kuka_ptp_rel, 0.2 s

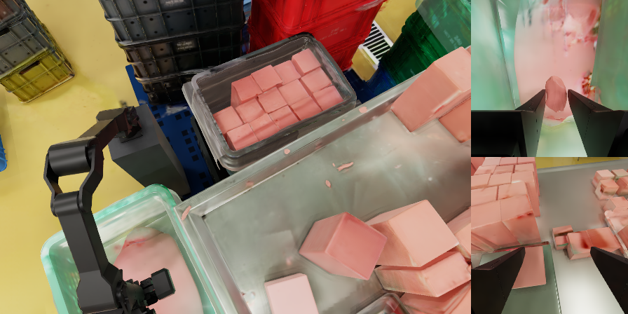R joints -1 73 85 -52 -1 1, 357 -443 270, 77 0 -64, -1 -100 -2, 86. L joints -102 131 93 -44 1 -15, -94 -5 -78, -4 -13 -99, -100 -6 5, 25. Camera 162 -15 759, 11 31 -94, 93 -36 -1

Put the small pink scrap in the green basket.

L: PTP_REL {A1 -0.68, A2 6.68, A3 -3.71, A4 10.39, A5 0.03, A6 0.06}
L: GRIP(0.0)
